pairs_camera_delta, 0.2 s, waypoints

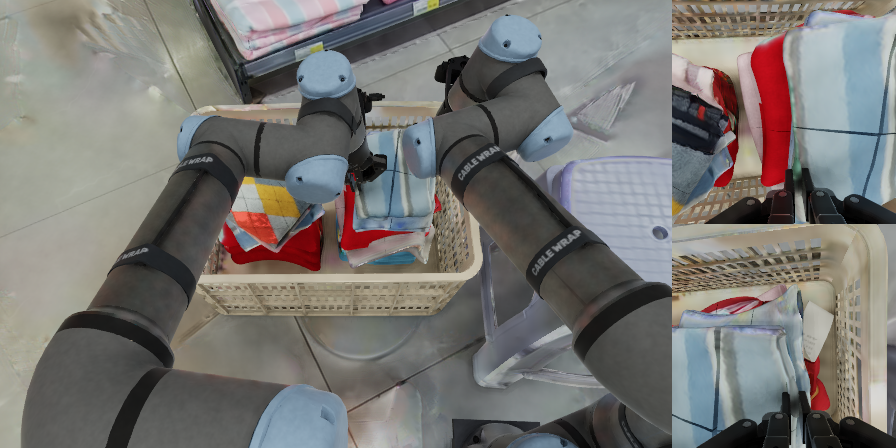R 190 -133 927, -17 39 91, 98 10 14, 10. L 39 -76 904, 17 39 90, 98 -3 -18, 10. Camera 1164, -1 -40 -92

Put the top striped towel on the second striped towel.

R: position x=+3 y=+0 z=+2 rotation rx=+0.1 ry=+0.2 rz=+0.3 grip=+12 | L: position x=+0 y=+4 z=+4 rotation rx=-0.4 ry=+0.3 rz=+0.3 grip=+12
